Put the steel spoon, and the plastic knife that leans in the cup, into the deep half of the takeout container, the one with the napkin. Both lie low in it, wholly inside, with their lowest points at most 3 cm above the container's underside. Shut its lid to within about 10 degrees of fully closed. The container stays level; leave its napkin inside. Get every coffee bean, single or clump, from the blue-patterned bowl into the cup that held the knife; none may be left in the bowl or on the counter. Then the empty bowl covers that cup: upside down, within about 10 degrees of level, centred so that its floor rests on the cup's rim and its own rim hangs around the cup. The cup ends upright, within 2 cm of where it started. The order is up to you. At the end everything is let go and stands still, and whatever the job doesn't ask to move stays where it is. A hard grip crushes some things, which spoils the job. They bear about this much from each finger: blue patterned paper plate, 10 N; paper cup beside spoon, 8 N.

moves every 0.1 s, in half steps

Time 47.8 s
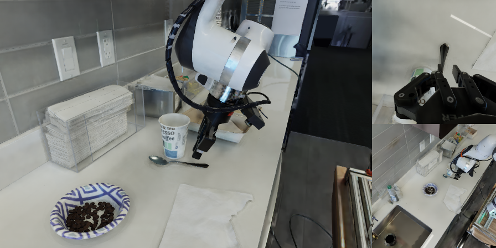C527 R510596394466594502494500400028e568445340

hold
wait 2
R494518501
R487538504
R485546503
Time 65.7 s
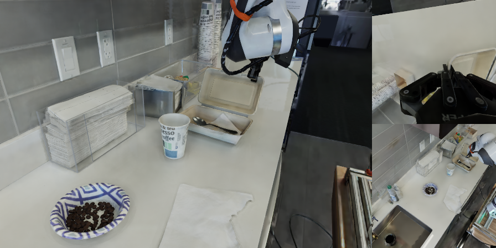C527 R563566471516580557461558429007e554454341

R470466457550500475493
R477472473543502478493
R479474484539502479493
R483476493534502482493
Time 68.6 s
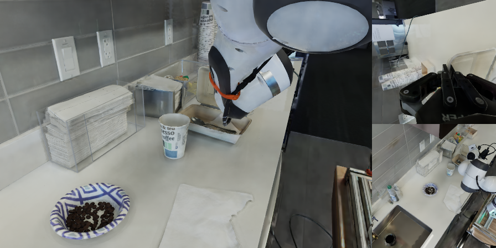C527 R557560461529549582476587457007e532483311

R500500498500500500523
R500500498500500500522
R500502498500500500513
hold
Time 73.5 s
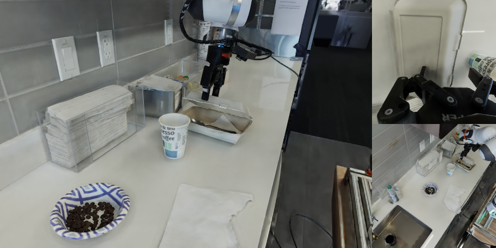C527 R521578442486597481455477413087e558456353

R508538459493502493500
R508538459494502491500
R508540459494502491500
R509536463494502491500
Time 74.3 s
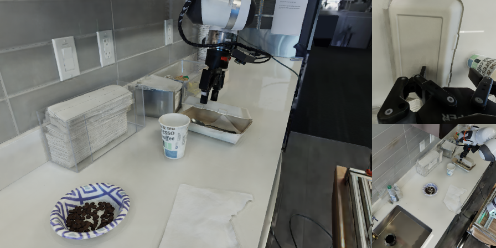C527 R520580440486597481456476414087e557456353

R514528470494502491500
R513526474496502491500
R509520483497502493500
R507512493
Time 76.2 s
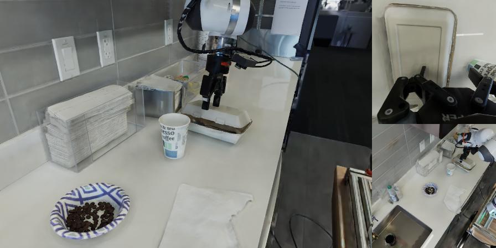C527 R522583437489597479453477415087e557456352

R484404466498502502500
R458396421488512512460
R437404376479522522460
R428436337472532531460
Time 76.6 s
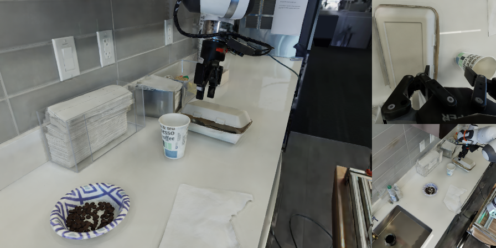C527 R515571430485596478449474418070e562450347

R428464315467536534462
R421482307466538536471
R419492311469540535480
R414500314471538533490
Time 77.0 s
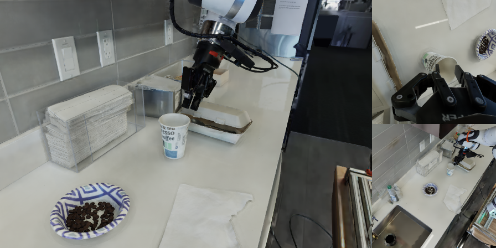C527 R503569405467589468441454433036e572442341

R413504318472538531500
R414508322474536530500
R417514329476536528500
R419518338479534524500
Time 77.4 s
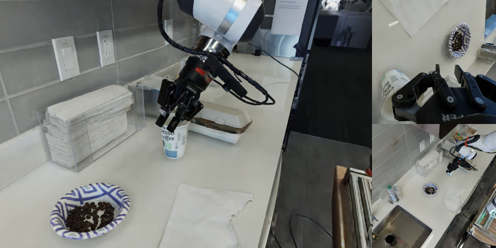C527 R487571379449578464439437452036e577440337

R424520347481532525500
R438520370486526522500
R450518392488522518500
R469516429494516511500
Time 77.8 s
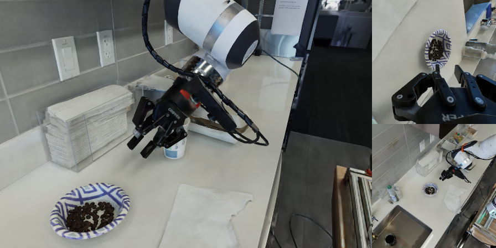C527 R476573358436567463441426468036e575440333

R482516458498512508500
R493514482501508504500
R503512496504506503500
R507512503504504501500
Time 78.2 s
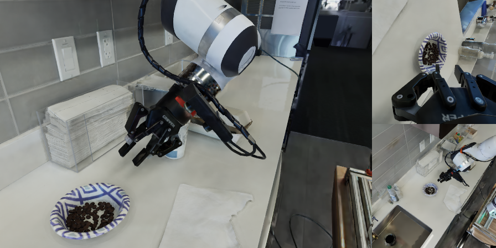C527 R473573354433565464441424471036e573440331

R507510503
R508512502
R508512502
R508510502
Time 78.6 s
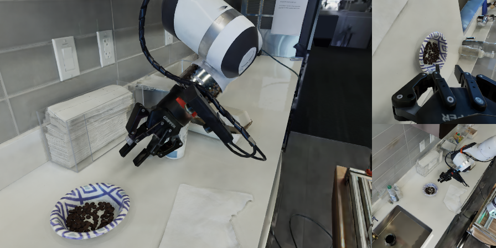C527 R474574354433565465441424471036e573440331

R506508499
R504504501
hold
hold
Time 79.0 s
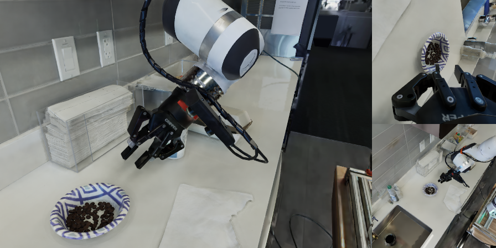C527 R474575354433566466441425470036e573440331

R499498504
hold
hold
hold
hold
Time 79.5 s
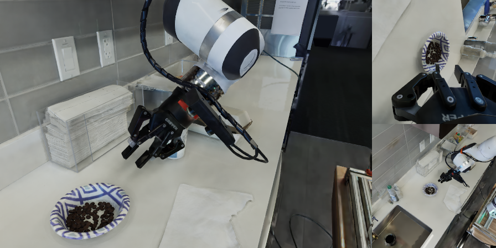C527 R474575354433566466441425471036e573441331

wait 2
R500528502500500500494
R501558504500500500494
R501564504500500500495
R501584506
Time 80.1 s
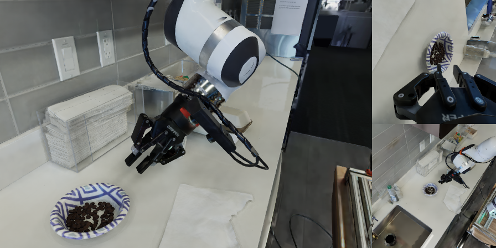C527 R476580355433566467441425471030e569442331

R496594509
R492578509
R479574504
R468564498
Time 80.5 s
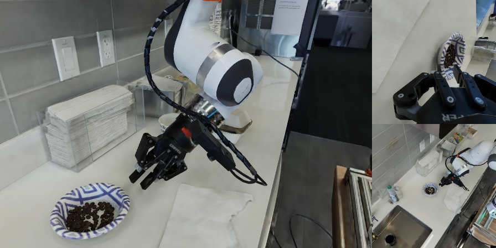C527 R476591355433567467440425471031e560448331

R466546495
R463538493
R465532491
R469524494
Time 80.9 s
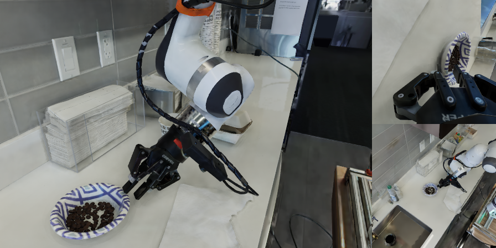C527 R472597353433567467440426470031e554452329

R471522494
R473520495
R474516495
R476514495
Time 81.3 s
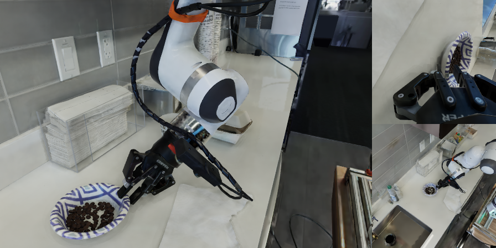C527 R470599352433567467440426470031e551454329

R477514493
R480510496
R480510496500498502493
R482508497500498502493
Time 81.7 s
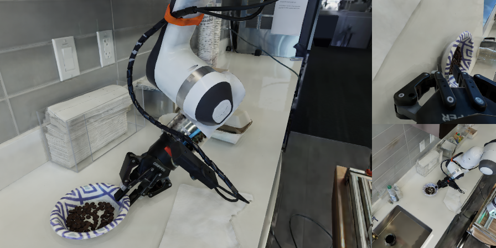C527 R468600352433567467440425470026e550456329

R484508497
R485508495
R487508495
R486508497
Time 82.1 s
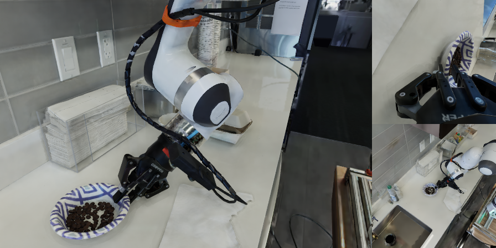C527 R467600351433567467441425470024e549456328

R488506498500498502494
R490504500500498502494
R492504498
R492504498
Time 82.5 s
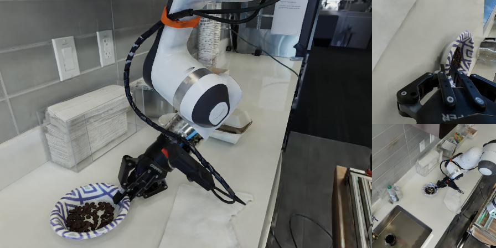C527 R466601351433566466441425470018e549457328

R494504499
R496504501
hold
hold
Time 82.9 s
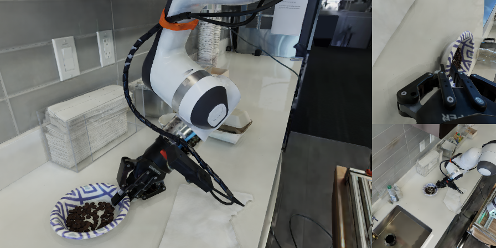C527 R466601351433566466441425470018e548457328

hold
hold
hold
hold
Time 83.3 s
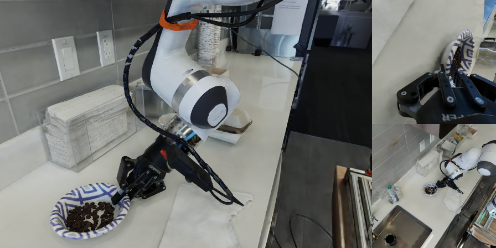C527 R466601352433566466442425470018e548458328

hold
R501498496
R501498496
R501498496
hold
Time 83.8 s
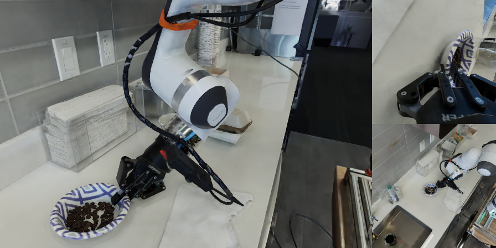C527 R465601351433566466442425469018e548458328

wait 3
R498498498
R494498497
R494498497
R496498497
R496500499
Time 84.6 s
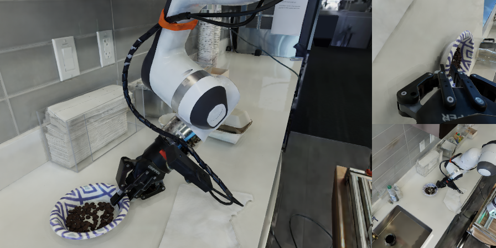C527 R465601351433566466442425469018e548458328

hold
R496500499498502500493
R496500499498502500493
R498500500498502500495
hold
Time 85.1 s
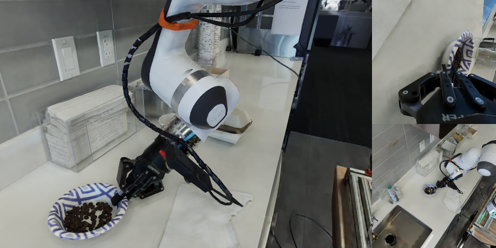C527 R465601351433566466442424470011e548458328

hold
hold
hold
hold
hold
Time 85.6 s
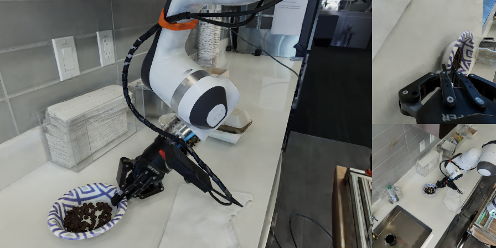C527 R465601351433566466441424471011e548458328

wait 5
R500500502502500500506
R500500502502500500506
R500500502502500500506
hold
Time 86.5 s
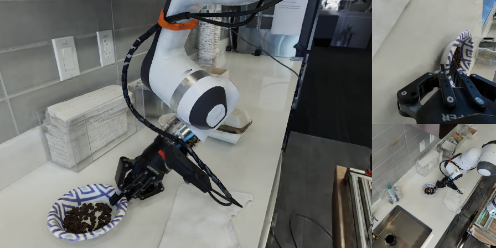C527 R465601351432565466442424471017e548458328

hold
hold
hold
hold
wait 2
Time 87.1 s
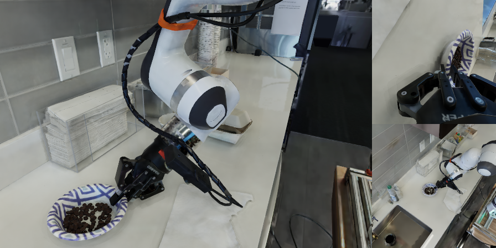C527 R465601351433566466441425471017e548458328

hold
R500500500500498500506
R500500500500500500506
hold
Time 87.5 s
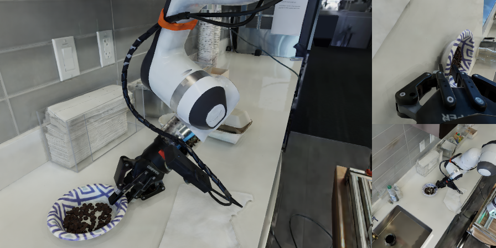C527 R465601351433566466441425470023e548458328

hold
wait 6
R500500500500500500493
R500500500500500500493
hold
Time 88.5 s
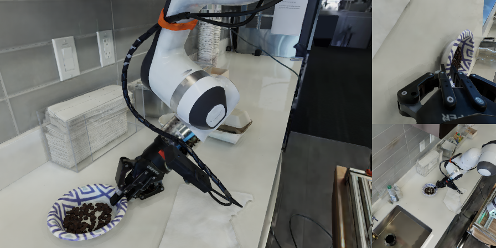C527 R465601351433566466441425470016e548458328

hold
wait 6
R500500500500500500506
R500500500500500500506
hold
